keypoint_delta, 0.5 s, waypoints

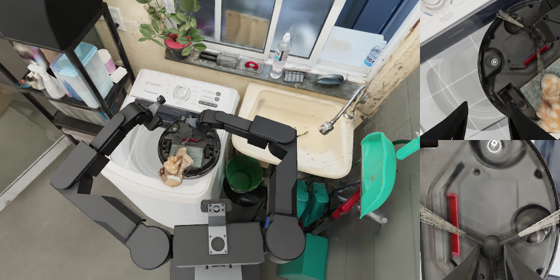R -77 1052 619, -34 92 19, 19 -13 97, 24. L -235 933 604, 30 88 36, 68 7 -73, 40. Camera 1117, -1 88 48, 100 1 0

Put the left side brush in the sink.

R501467496505498526496504478 L501500500502501496496501502
